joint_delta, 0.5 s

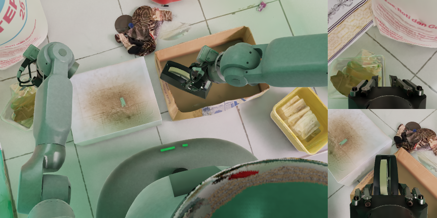R joints 16 48 -90 102 81 -29 12, 413 -70 199, 23 35 -91, 84 -55 -1, 56. L joints 39 -71 -15 -61 -75 26 -72, 508 426 107, 13 47 -87, 79 -58 -19, 25. Camera 116 50 1262, 19 -3 -98, -16 -99 0

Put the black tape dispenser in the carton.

R577449401472333570300460 L500500500500500500500499
